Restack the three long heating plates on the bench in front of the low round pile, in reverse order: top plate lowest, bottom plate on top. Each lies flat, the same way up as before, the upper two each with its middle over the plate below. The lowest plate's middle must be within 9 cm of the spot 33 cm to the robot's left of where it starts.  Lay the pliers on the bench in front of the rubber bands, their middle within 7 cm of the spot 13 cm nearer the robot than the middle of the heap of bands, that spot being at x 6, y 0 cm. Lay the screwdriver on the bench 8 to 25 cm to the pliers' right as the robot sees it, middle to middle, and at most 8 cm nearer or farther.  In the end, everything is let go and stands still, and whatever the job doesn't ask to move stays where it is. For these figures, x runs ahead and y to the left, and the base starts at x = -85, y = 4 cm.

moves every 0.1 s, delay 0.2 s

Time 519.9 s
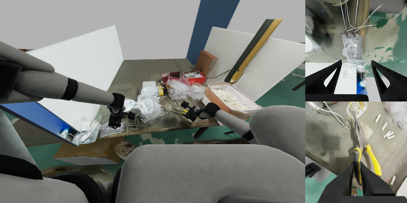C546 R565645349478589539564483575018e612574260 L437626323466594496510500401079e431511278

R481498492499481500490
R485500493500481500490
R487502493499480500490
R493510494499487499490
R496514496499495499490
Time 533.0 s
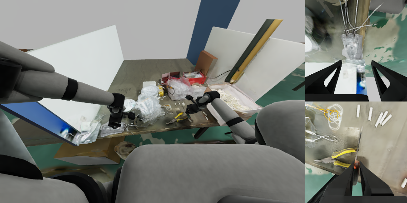C546 R573644355474594523593518533015e600583270 L437626323466594496510500401079e431511278

R522507502
R526508499
R520504500
R510506501
R506510501
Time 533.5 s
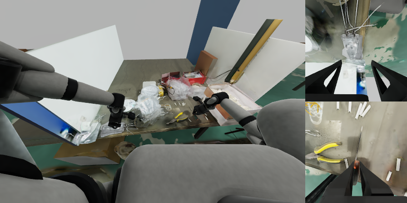C546 R585646356476594524593516532015e607576269 L437626323466594496510500401079e431511278

R505512500
R504509501
R503506501
R503505502
R501506501
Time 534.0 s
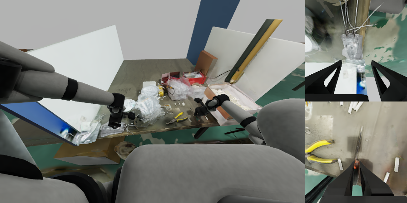C546 R588651356475594524593516532015e607575269 L437626323466594496510500401079e431511278

R500507501
R498507501
R499504500
R497501502
R497500502
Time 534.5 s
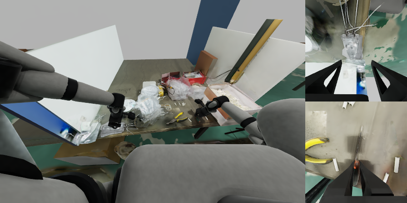C546 R590653355477594524594515532015e607576269 L437626323466594496510500401079e431511278

R497500502
R497500502
R497500501
hold
hold
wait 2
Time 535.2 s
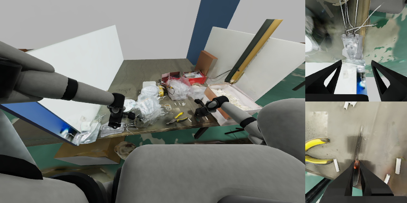C546 R589653356475594524593516532015e607576269 L437626323466594496510500401079e431511278

hold
R500500500500500500518
R500500500500500500518
R500500500500500500515
hold
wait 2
